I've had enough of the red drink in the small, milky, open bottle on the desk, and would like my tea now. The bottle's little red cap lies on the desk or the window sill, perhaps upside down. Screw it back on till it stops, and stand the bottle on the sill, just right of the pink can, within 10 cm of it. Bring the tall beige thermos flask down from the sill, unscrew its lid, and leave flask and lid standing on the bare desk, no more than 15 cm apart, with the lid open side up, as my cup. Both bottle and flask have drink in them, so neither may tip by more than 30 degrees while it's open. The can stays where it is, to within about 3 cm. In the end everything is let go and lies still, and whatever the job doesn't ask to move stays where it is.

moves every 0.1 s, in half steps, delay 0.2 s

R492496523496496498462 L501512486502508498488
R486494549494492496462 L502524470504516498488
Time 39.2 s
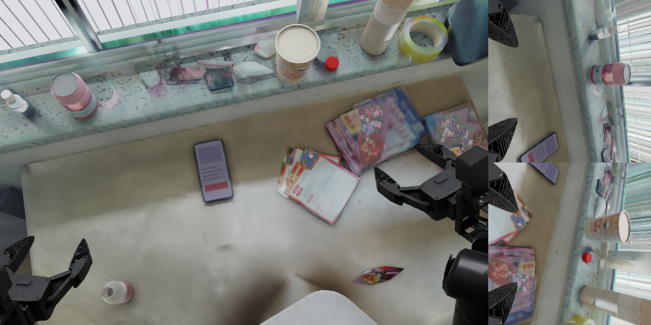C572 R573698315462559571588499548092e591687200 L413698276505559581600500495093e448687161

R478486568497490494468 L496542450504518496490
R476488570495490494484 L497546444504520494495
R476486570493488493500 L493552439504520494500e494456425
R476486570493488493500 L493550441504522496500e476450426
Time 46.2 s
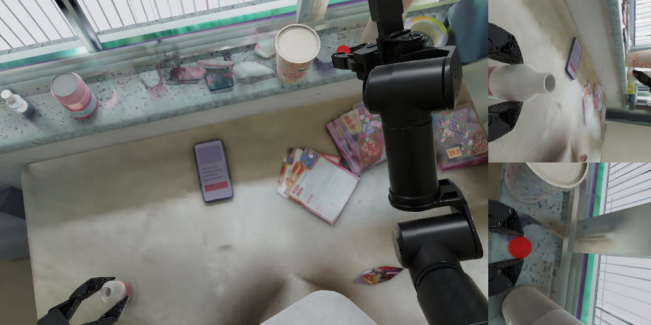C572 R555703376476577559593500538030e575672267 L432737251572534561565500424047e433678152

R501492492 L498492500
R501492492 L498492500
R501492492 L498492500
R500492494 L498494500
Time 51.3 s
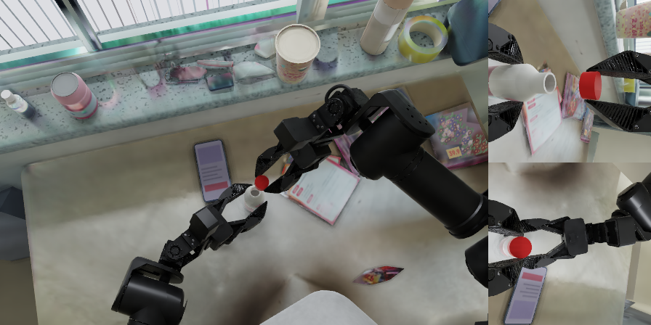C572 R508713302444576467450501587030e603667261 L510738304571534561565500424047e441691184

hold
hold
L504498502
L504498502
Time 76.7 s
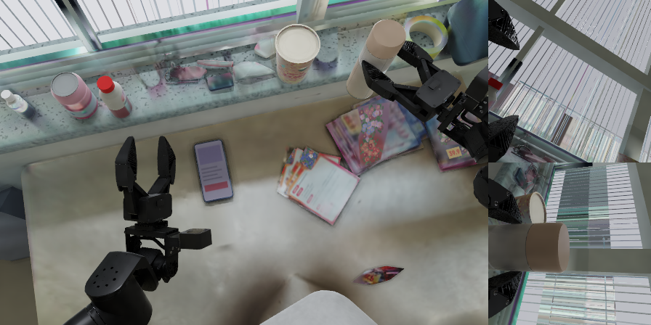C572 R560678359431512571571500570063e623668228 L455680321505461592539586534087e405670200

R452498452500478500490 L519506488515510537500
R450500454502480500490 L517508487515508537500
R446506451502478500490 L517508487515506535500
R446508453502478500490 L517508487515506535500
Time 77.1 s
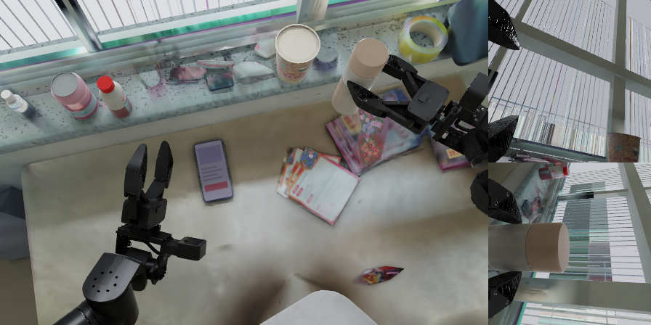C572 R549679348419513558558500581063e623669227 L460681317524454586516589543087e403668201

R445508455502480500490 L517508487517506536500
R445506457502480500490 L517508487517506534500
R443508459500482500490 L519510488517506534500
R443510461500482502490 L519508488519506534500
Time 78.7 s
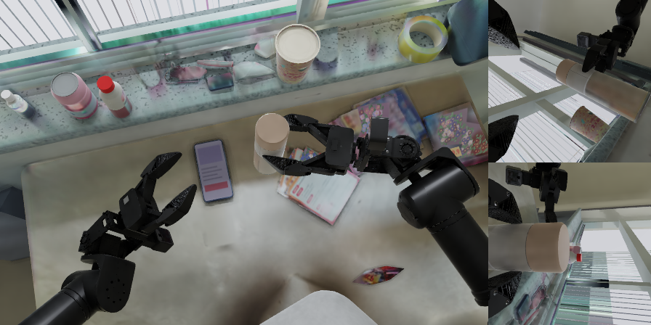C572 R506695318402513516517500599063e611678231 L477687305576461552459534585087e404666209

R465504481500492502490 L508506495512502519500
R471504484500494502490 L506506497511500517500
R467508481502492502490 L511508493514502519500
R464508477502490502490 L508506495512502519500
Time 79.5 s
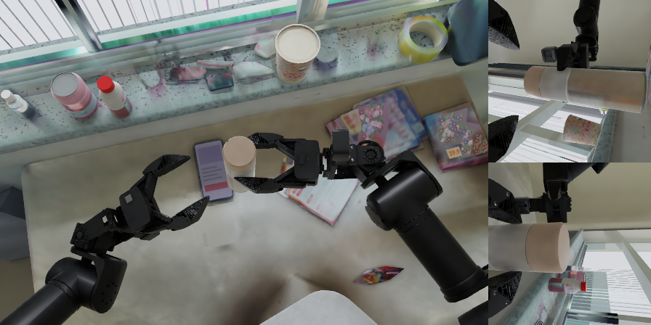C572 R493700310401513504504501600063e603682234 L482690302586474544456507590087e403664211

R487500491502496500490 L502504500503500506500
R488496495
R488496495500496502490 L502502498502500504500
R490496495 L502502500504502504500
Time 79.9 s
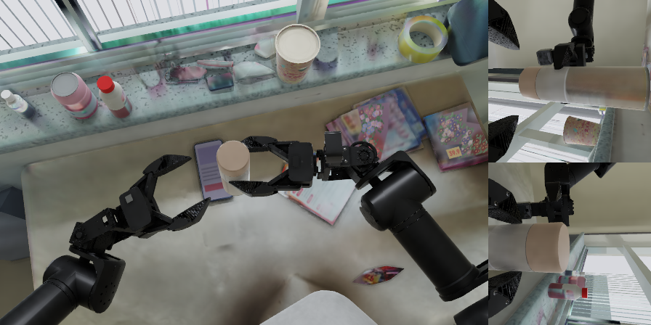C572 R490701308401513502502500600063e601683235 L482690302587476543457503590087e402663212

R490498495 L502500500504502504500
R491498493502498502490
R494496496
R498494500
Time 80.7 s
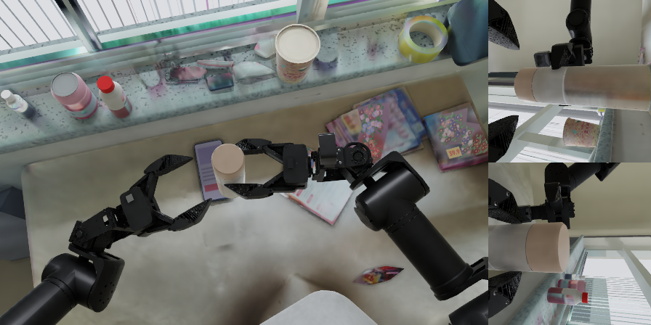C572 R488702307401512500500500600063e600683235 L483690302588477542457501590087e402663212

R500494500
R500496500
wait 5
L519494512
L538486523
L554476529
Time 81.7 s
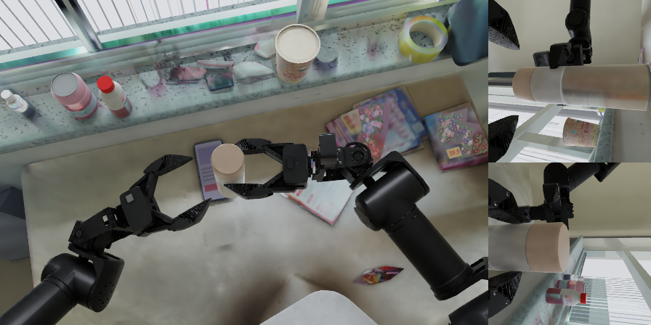C572 R488701307401512500500500600063e600683235 L485690304588478542457501590087e403663214

L556478529
L550482522
L547484518
L527490510502500500464
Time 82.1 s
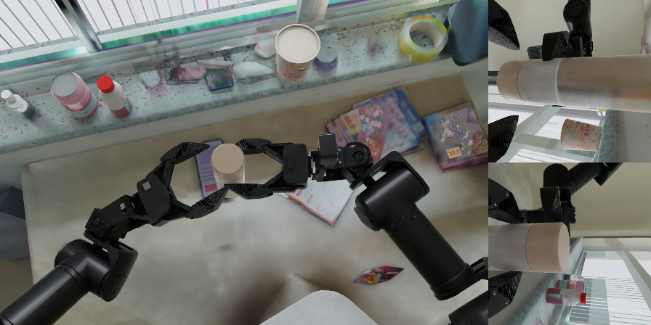C572 R488701307401512500500500600063e600683235 L494686309588478542457501590087e405663217

L512494503502500500464
L502500500500500500469
L500500500500500500486
L500500500500500500489
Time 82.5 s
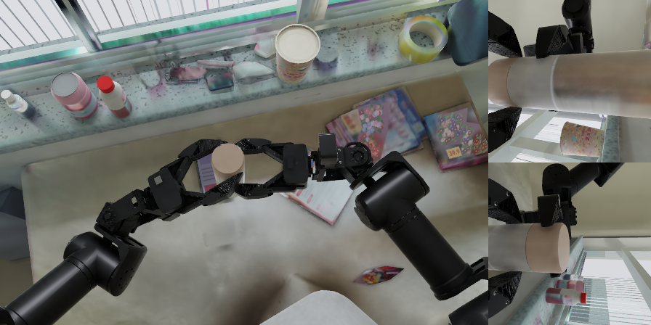C572 R488701307401512500500500600063e600683235 L497686310588478542457500590062e406664219

L500500500500500500489
L500500500500500500489
R500500502500516500490 L500498502500484500490
R500500504500532500490 L498498506500466500490
R500504498498538500490 L498502498498462498490
R500504496498538500490 L498502496498462498490
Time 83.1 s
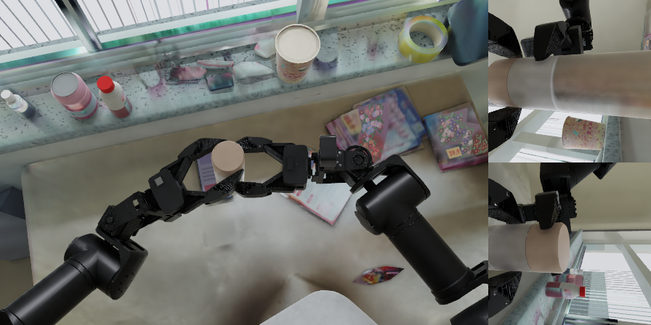C572 R488701309401512512512499599063e600684230 L496685311582478553446499584062e406664217

R500502498498538500490 L498500496500462498490
R502502498498540500490 L498498496500462498490
R502502500500540500490 L498498496498464498490
R502502500500540500490 L500498496498464498490
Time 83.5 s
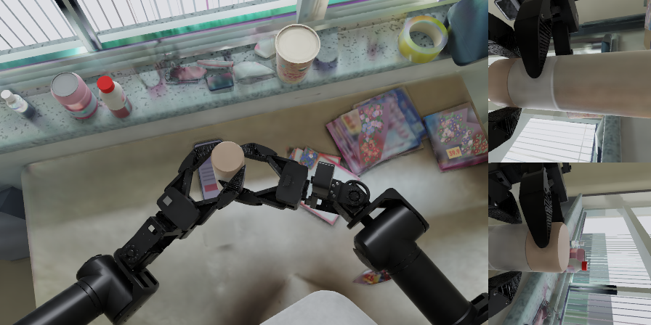C572 R488701309409512540540500592063e600685215 L495685312563477574423499564062e405666211

R502502502498540500490e461508433 L500496498500462500490
R504502502498540500490 L500492496500462498490e524532478
R502502500498524502490 L502478494500480498490e511518483
R500504498498506502490 L506472495
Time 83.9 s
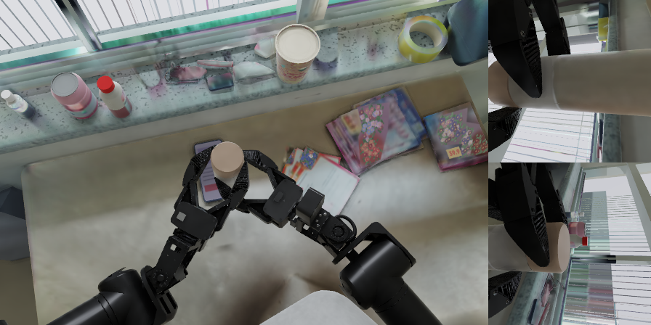C572 R489701310424512564564499576063e596687204 L494685313539478589408498540062e406669208

Re517498515 L504476496
Re521496518 L504478496
L504480496
L504480496
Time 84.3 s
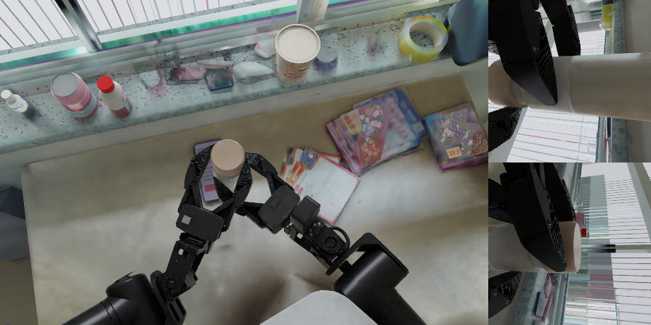C572 R489701310426512566566501575063e594687201 L494681312537478590408499538062e407670207

L498486500
L498486502
L498486502
Re515496513 L498486502
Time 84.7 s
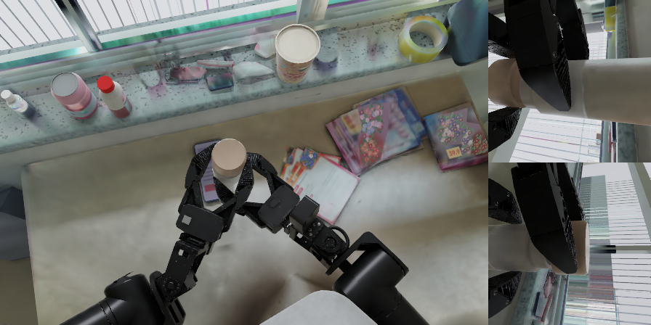C572 R489701310426512566567501575063e596686203 L495677312538478590408499539062e405669207

Re515496513 L498488502
L498490502
L498494500
hold
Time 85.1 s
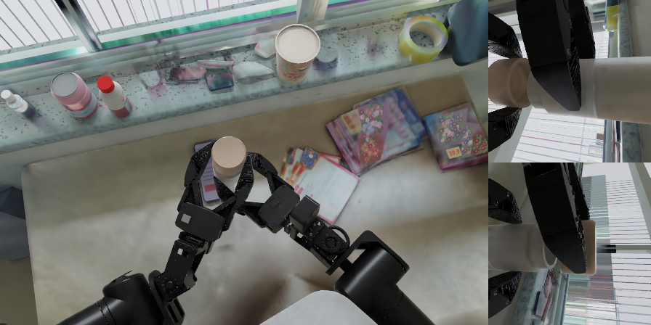C572 R489701310426512566566500575063e597686204 L495676312538478590408499539062e405668207

hold
hold
hold
hold
hold
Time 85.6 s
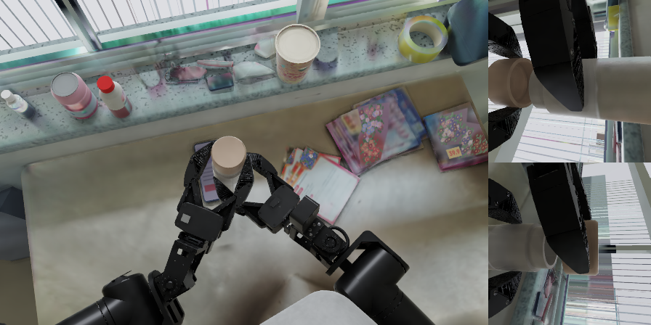C572 R489701310426512566566501575063e597686204 L495675312538478590408499539062e404667206

hold
R500502496 L476502496498500498490
R503506492 L451504490
R503510488500498498490 L437514483493502491490
R503514488 L438520479485504485490
R501512486 L442528475482506480490
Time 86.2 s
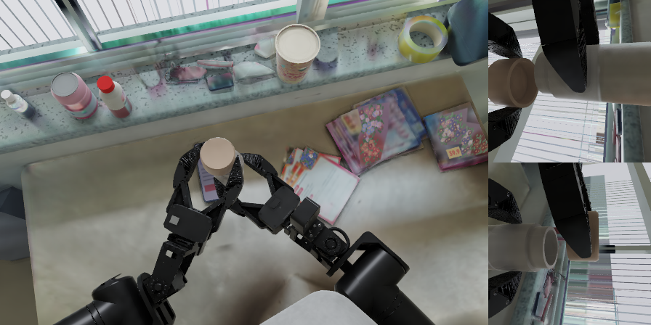C572 R489702309426512566566500575063e598686203 L485676310537479590408506539062e400664202

R501516484500496500490 L444530473480508476490
R503516484 L444534473478508476490
R505518486 L444534471478508476490
R503514486498498498490 L452528474482508478490
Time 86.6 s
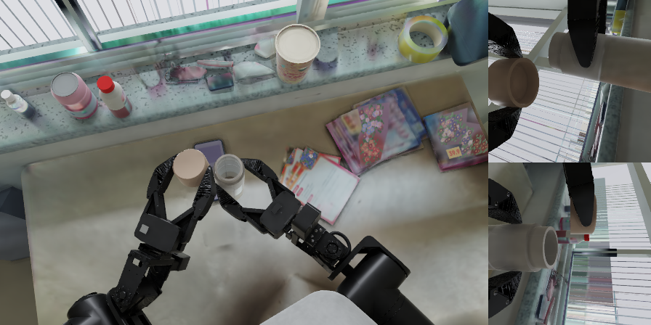C572 R489704307424512564565500576063e599685202 L475681306539485591413525542062e396659196

R501516484 L456526476484506481490
R501514484500496500490 L475514486472508448490
R501514484 L495508494462510421490
R503512490 L509498493477508444490
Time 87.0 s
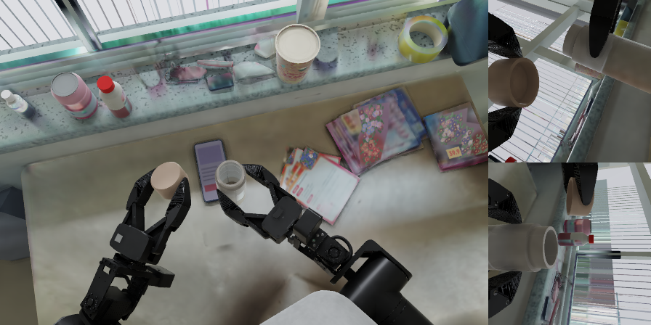C572 R490706304423512563564500577063e600684201 L465686302541490591429559538062e392654191

R501510488 L509496493473508440490e497496484
R503510486500498498490 L502502498462510421490e494488481
R503510490 L504488496477508442490
R503510490 L500486498477506440490
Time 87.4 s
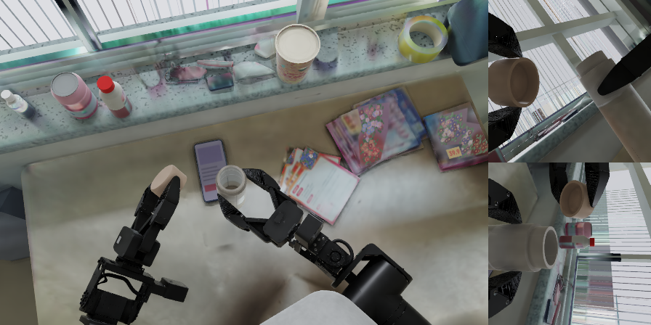C572 R490708302423512563563500578063e601684201 L466687302541491591465590525062e391653189

R501512486500496500490 L500498498461510414490
R501516484 L500490500458512404490
R503516484 L496488504460510404490
R501514484498498500490 L494506502473502440490
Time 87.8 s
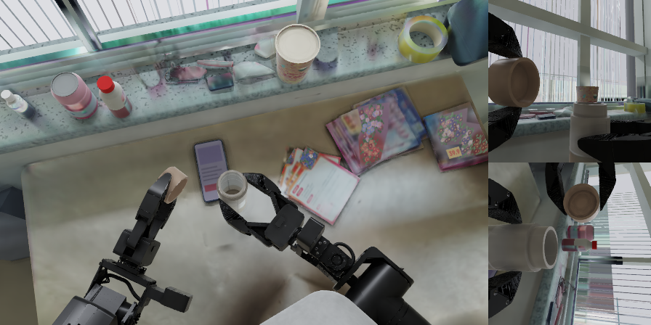C572 R491710300422512561562499579063e601683200 L467687301542491590522598500062e390650188

R503516484 L494524498486498477490
R503514484500496500490 L503548488484498481490
R501516482 L503560484478498474490
R503518484 L503568482476498472490
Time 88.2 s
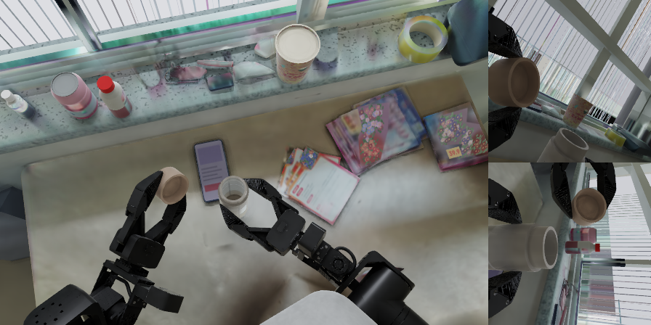C572 R491712297421512560560500580063e602683199 L466692300540493592553583483062e390651187

R501516484498496498490 L503568482476496472490e517532485
R503516484 L503570482474496470490e519532486
R503516486 L501568482474498470490
R501518486 L501568484476498472490
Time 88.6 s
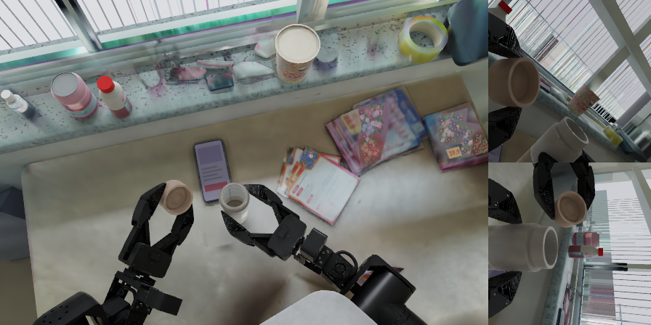C572 R492715295420513559559499581063e603682198 L467705297537501593570565471062e393656186

R501518486500498500490 L503570482476496472490
R501516488 L506572480474496472490
R501518490498498500490 L506570480474498472490
R501516490 L504568480474498472490
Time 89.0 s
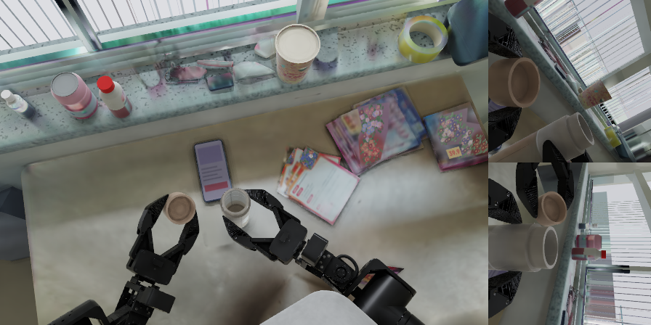C572 R492718293419513558558499581063e603682198 L468718293537510592582543463062e396661185

R501516492500498500490 L504572480474498472490
R498514494 L505572484476498472490e529534486
R498514496 L505574488478498474490e533538487
R496510498 L502572496482496478490
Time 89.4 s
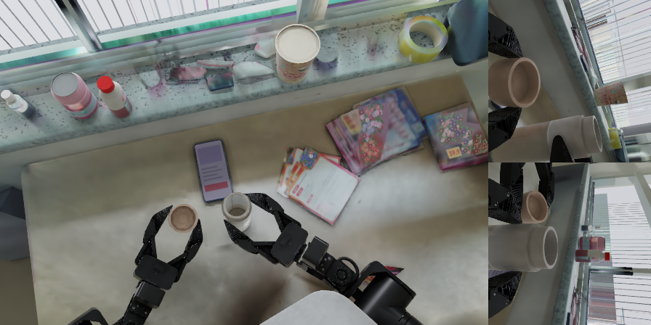C572 R493721291419513557558499582063e603682198 L469732290539518590589518458062e401666184

R498510498 L502572502484496481490
R498508498 L504570504487498485490
R498508498 L504568504491498491490
R496508498 L504556502494498496490
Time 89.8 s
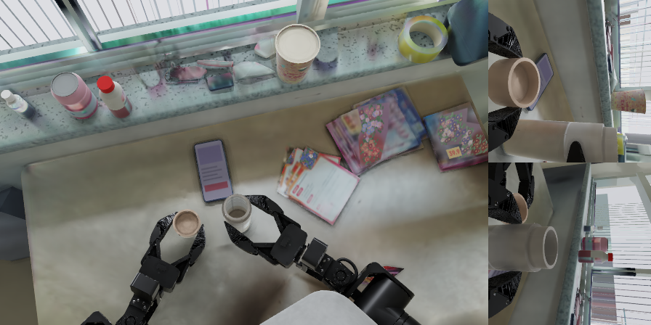C572 R493722291419513557558499582063e602682198 L469743291540522589591503458062e407673184

R496506498 L504544500
R498502498500498500521 L500524500498500500523
R498502498500498500521 L500510500498500500523
R502502498498500500518e497500492 L500500498500500500519
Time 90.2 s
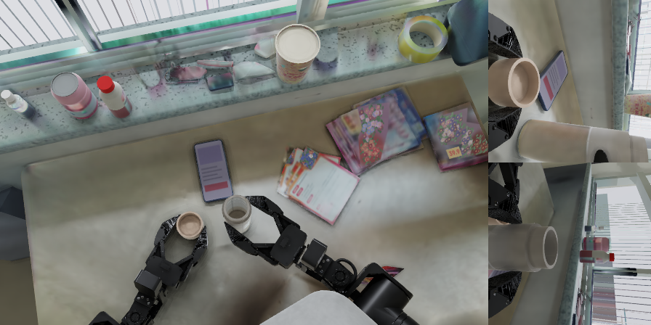C572 R492723291419512557557499582065e602683198 L469752291540523588591500458065e412677186

R504504496498500498508 L498498496500500500508
R523478484 L488474473
R543456469 L478452452
R562440457 L472438431e442438445
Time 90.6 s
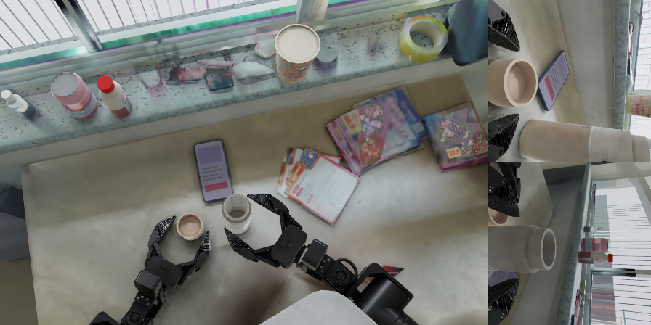C572 R494721290418512556557499582083e605680196 L468750290540523589591500459084e409674184

R570434450 L470428421e442426443
R545462468 L480456450
R515494487e507484483 L493486483
R504506498e495500490
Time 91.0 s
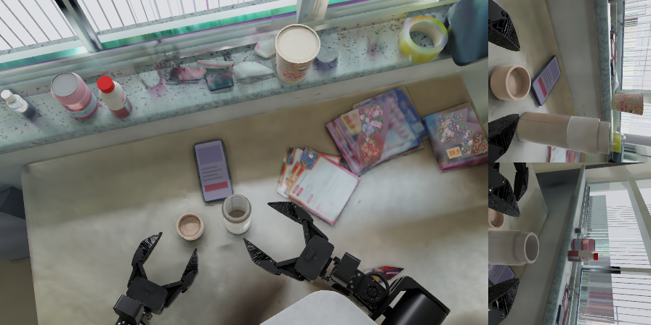C572 R505708282418512556557499582083e615672190 L463738277541523588591500458084e401665176

R502504500
R502506498 L500504498
R502506498 L500504498
R500504500
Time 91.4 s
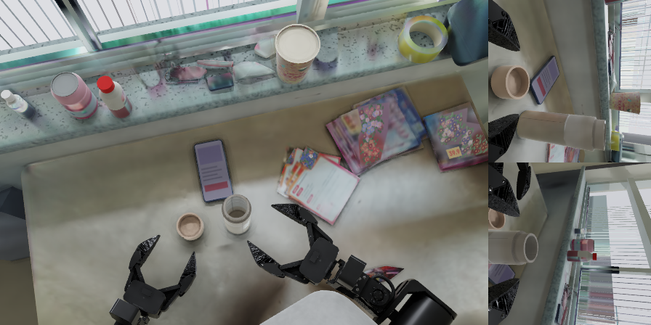C572 R505708282418512557557499582083e615670189 L463737277541523588591500458084e400664176

R500504500
hold
hold
hold
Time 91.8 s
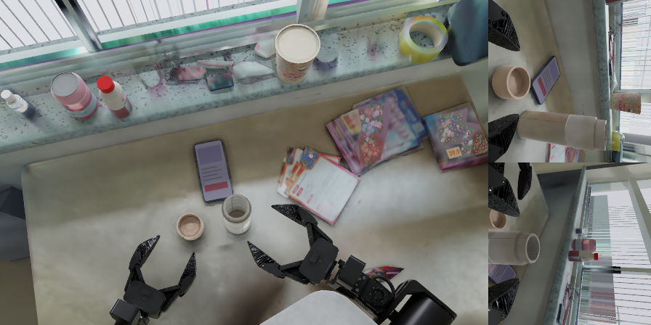C572 R505709282419513557557499582083e615670189 L463738277540524588591500458084e400664176

hold
hold
hold
hold
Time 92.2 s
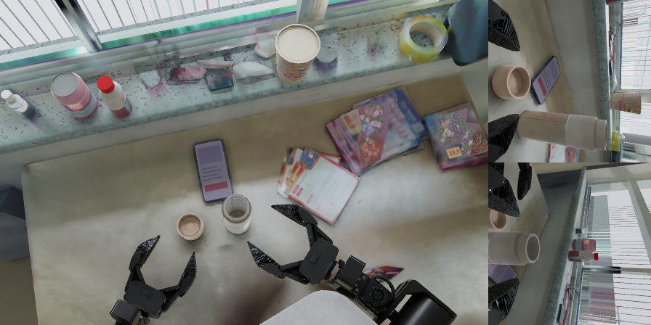C572 R505709282419513557557499582083e615670189 L463738277540524588591500458084e400664176

hold
hold
hold
hold
